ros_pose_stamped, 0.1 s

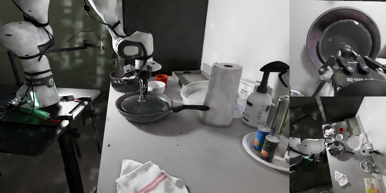R 492 142 77, -3 0 -100, -31 95 1, 46. Camera 671 -777 503, -17 90 -41, 98 18 -1
pose: {position: {x: 0.4920, y: 0.1422, z: 0.0770}, orientation: {x: 0.157, y: -0.988, z: -0.002, w: 0.014}}
gripper: {position: 0.0459}

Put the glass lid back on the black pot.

pose: {position: {x: 0.4817, y: 0.1625, z: 0.1353}, orientation: {x: 0.162, y: -0.987, z: 0.001, w: 0.003}}
gripper: {position: 0.0056}
